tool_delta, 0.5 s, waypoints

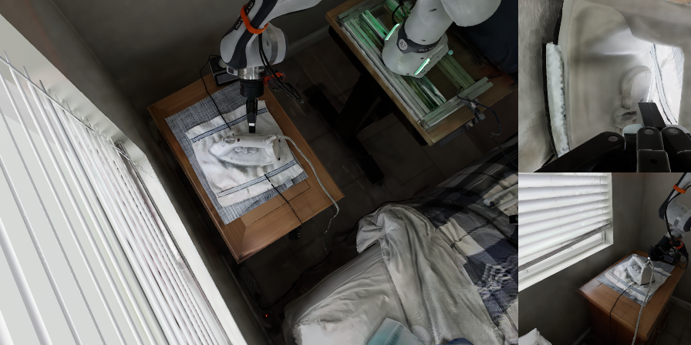R -20 1036 423, 1 69 -72, -4 -72 -69, 0. Camera 1144, 0 97 26, 100 0 0

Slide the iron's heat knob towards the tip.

R505492533502499499500
